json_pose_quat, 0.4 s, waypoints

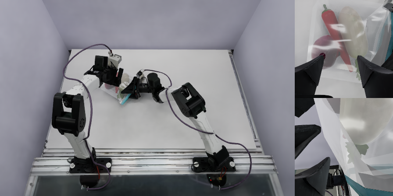R 390 155 59, 13 98 -16, 6 -16 -98, 46. L 453 210 104, 63 -27 -73, -39 -92 1, 65. Camera -170 29 967, 50 -1 -86, -1 -100 0
{"right": {"position": [0.390, 0.155, 0.059], "rotation": [0.646, -0.760, 0.018, -0.068], "gripper": 0.046}, "left": {"position": [0.453, 0.210, 0.104], "rotation": [0.077, 0.912, -0.185, 0.359], "gripper": 0.065}}

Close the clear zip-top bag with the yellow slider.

{"right": {"position": [0.416, 0.149, 0.066], "rotation": [0.643, -0.754, 0.041, -0.128]}, "left": {"position": [0.451, 0.202, 0.102], "rotation": [0.088, 0.911, -0.191, 0.355]}}
